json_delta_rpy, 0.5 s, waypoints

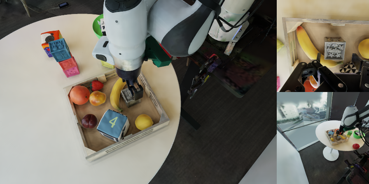R 573 -8 95, 1 0 -100, 25 97 0, 73. Camera 747 234 648, -30 -34 -89, -75 66 0

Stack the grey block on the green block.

{"arm": {"position": {"x": -0.7, "y": 0.4, "z": -58.9}, "rotation": {"roll": 0.0, "pitch": 0.0, "yaw": 0.5}}}
